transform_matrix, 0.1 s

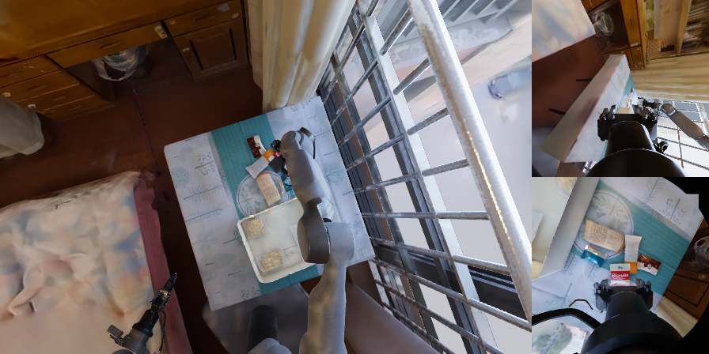R 531 -521 37, 11 2 -99, 98 15 11, 78. L 416 48 156, 38 -82 -43, 18 -39 90, 46. Camera 413 -333 1361, 7 -6 -100, -62 -79 1
right matrix: -0.150 0.983 0.108 0.531 0.989 0.150 0.016 -0.521 -0.001 0.109 -0.994 0.037; gripper: 0.078
left matrix: 0.907 0.183 0.379 0.416 0.421 -0.387 -0.820 0.048 -0.004 0.904 -0.428 0.156; gripper: 0.046

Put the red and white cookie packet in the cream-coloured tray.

right matrix: -0.150 0.983 0.108 0.531 0.989 0.150 0.012 -0.523 -0.005 0.109 -0.994 0.029; gripper: 0.077
left matrix: 0.908 0.181 0.379 0.416 0.420 -0.386 -0.821 0.048 -0.003 0.904 -0.427 0.157
